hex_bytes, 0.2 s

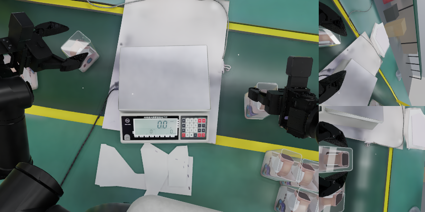R 324 856 232, 2 87 48, 100 -1 -4, 67. L -226 773 356, 65 58 50, 61 0 -79, 92. Camera 1008, 0 98 21, 100 0 0

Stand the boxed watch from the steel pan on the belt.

79288688F7E980B830B91800800800800800800000
